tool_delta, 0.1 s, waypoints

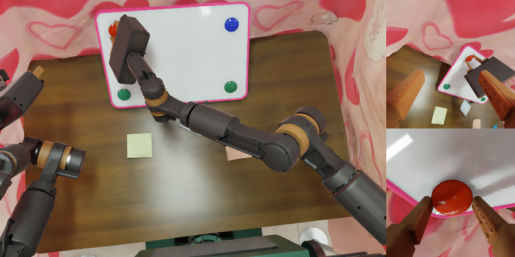R -206 922 424, -43 55 72, -34 64 -69, 38. L -351 760 244, 11 65 75, 82 -49 30, 53. Camera 1132, 0 98 17, 100 0 0

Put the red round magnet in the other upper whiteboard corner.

R500501500500500499514 L500500500500500500499
